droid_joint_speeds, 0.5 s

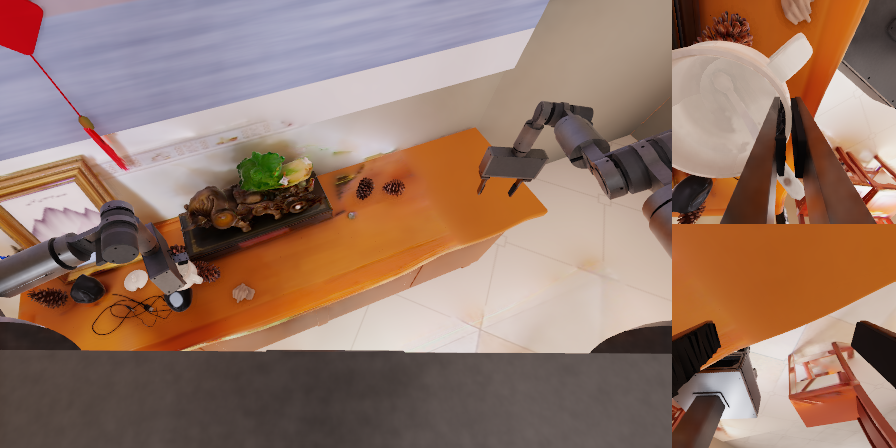R joints 166 -62 -132 6 41 78 -10, 705 -534 168, -13 1 -99, -7 -100 0, 96. L joints 72 51 -43 -106 -43 97 -8, 373 428 194, -11 -4 -99, -82 -56 12, 4. Torso joints 177. Base. Camera 64 0 1036, 51 0 -86, 0 -100 0

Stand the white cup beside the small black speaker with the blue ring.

[0.00, 0.00, 0.00, 0.00, 0.00, 0.00, 0.00, 0.00, 0.46, 0.36, 0.01, -0.10, 0.52, -0.04, -0.20, 1.00, 0.000, 0.000, 0.000, 0.004]
